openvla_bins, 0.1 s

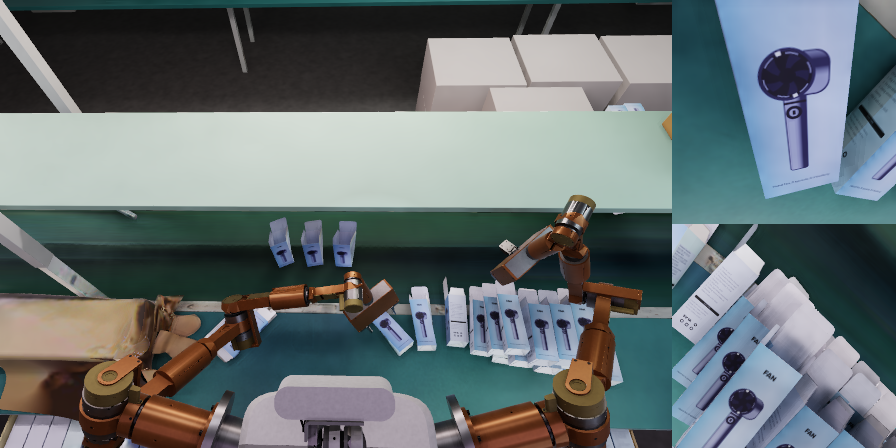R 452 108 1033, 3 30 95, 78 -60 16, 84. L 143 304 1243, 35 57 74, 80 -60 8, 84. Camera 1311, -2 -55 -83

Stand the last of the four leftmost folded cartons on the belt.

128 128 128 128 128 128 254 125 128 130 129 127 129 255
